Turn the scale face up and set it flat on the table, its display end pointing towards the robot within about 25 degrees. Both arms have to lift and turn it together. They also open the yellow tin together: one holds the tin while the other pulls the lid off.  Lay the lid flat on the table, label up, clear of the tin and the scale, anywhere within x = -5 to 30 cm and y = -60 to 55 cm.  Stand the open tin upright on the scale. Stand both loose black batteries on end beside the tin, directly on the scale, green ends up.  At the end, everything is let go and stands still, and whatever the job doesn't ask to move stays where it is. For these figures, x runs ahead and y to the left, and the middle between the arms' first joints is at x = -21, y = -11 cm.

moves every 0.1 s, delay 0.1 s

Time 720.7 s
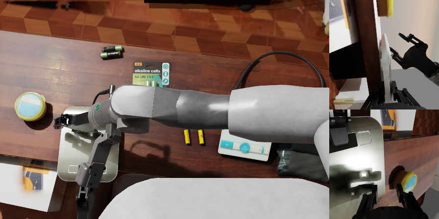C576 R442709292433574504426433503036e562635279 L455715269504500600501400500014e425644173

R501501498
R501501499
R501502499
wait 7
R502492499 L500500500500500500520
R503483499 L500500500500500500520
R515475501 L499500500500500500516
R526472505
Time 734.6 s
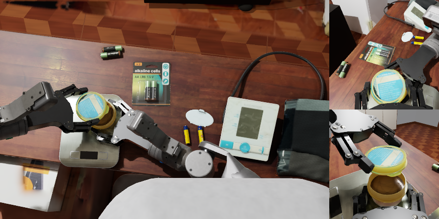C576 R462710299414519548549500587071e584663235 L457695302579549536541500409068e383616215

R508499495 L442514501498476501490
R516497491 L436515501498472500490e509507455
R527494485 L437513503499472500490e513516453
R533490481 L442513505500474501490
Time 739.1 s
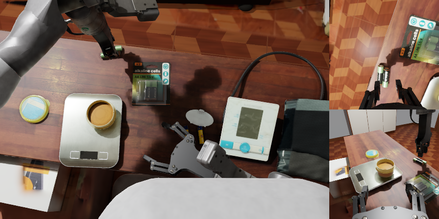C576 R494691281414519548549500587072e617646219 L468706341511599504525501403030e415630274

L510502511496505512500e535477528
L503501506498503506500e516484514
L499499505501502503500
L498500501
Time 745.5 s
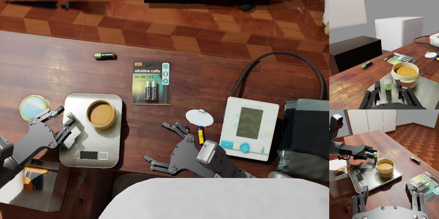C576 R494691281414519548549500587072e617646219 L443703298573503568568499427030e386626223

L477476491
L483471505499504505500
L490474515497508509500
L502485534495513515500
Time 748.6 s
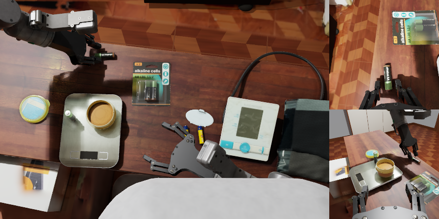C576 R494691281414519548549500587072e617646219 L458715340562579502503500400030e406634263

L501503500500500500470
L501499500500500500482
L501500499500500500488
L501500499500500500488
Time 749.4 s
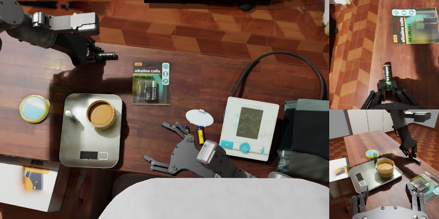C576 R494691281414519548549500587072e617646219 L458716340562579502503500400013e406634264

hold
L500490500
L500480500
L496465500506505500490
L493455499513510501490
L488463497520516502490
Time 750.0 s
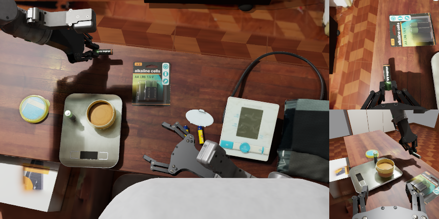C576 R494691281414519548549500587072e617646219 L457707339561579503499505400013e402631261

L487475496525521502490
L485484491525522502490
L485486488525521503490
L484488483525521504490
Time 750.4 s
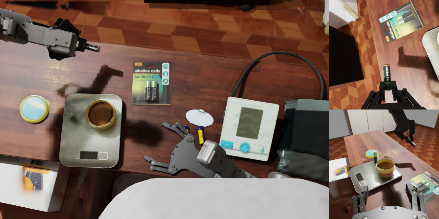C576 R494691281414519548549500587072e617646219 L451697338561578514471539412013e392624252

L485489479525521504490
L485492472524521506490
L486494467523521507490
L486497461523521508490
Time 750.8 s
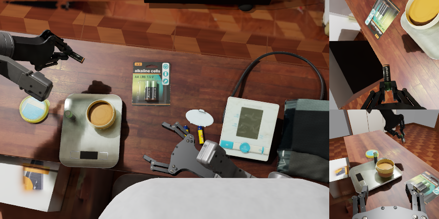C576 R494691281414519548549500587072e617646219 L444692330560575526444563446013e385615239

L486500457523520509490
L487501452522520509490
L486502452522519509490
L487504454522519510490
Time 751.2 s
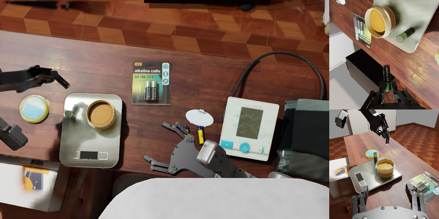C576 R494691281414519548549500587072e617646219 L438690315560572536426566490013e381599226

L490506455522519511490
L498507460522518511490
L503508465521518512490
L511508471522518513490
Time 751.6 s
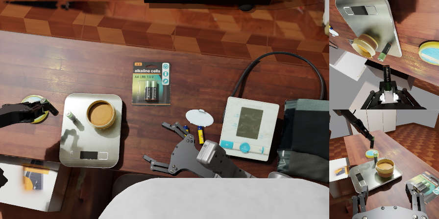C576 R494691281414519548549500587072e617646219 L435692300559568544419548534013e381586221

L516510476522517513490e501494507
L521510479520516513490e500501509
L522511481519515513490
L518513486515511509490
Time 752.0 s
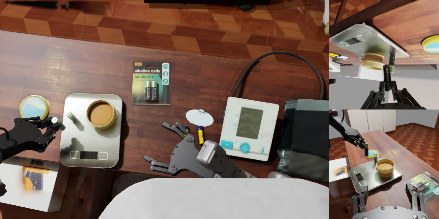C576 R494691281414519548549500587072e617646219 L441695291557564551426514565013e381585222

L513517489510508506490
L506518495504504503490
L501517498
L499513500
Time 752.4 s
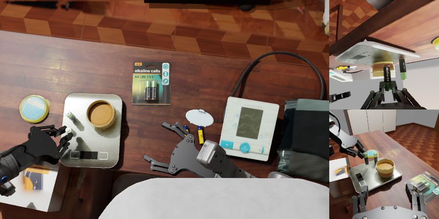C576 R494691281414519548549500587072e617646219 L446701288558562554432500573013e381591224

L499510499
L498506499
L498504499
L499502500
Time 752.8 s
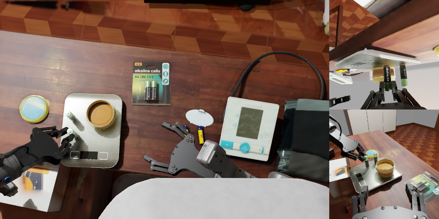C576 R494691281414519548549500587072e617646219 L446703288558562553432500573013e380593224

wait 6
L499501499500500500514
L499501499500500500505
hold
hold
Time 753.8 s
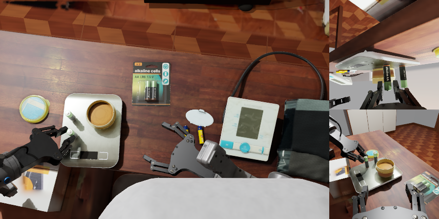C576 R494691281414519548549500587072e617646219 L446704288557562553432500573020e380594224

hold
hold
hold
L500499500501500500513
L500499500500500500513
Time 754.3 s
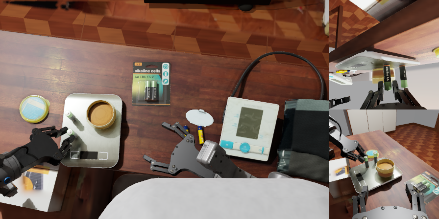C576 R494691281414519548549500587072e617646219 L446704288558562554432500573020e380593224

L496495496500500500509
L492491493
L487483487
L483477482
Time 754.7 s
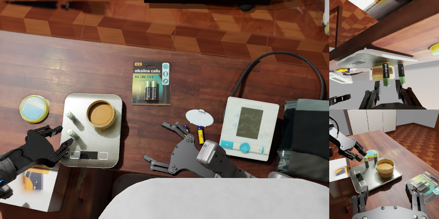C576 R494691281414519548549500587072e617646219 L443701286557561554432499573031e381589224

L481474481
L481473481
L486479485
L490486489
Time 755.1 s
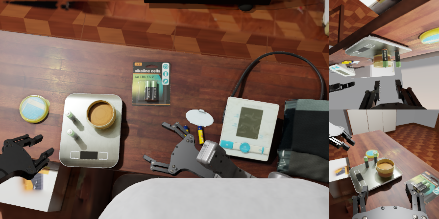C576 R494691281414519548549500587072e617646219 L436691279558561554432499573031e383576222

L497493495
L499498499
hold
hold
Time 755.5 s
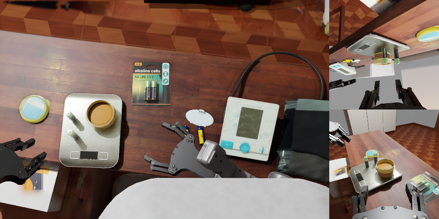C576 R494691281414519548549500587072e617646219 L434689277557562554432499573031e385572222

hold
hold
hold
hold
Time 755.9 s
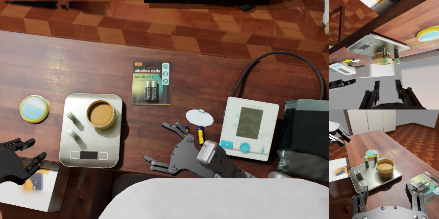C576 R494691281414519548549500587072e617646219 L434689277557562554432499573031e385572222

hold
hold
hold
hold
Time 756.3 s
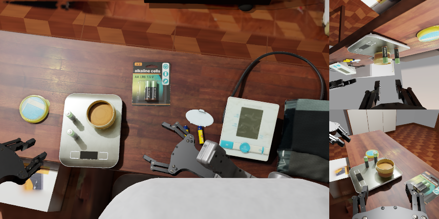C576 R494691281414519548549500587072e617646219 L434689277557562554432499573031e385572222

hold
hold
hold
hold
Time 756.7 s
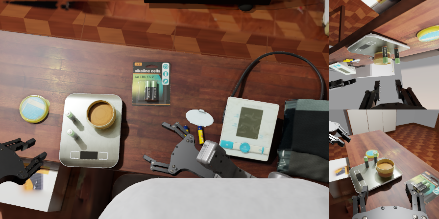C576 R494691281414519548549500587072e617646219 L434689277557562554432500573031e385572222

done
